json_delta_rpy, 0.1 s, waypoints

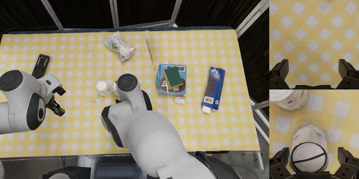R 421 -62 66, 1 -3 -100, 32 -95 3, 76. L 368 264 174, 0 0 -100, -66 -76 0, 76. Camera 209 -91 1012, 29 2 -96, 6 -100 0

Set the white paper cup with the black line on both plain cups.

{"right": {"position": {"x": 1.8, "y": 7.5, "z": 0.2}, "rotation": {"roll": 1.3, "pitch": 0.7, "yaw": 0.3}}, "left": {"rotation": {"roll": -0.1, "pitch": 0.1, "yaw": -0.3}, "grip": 0.89}}
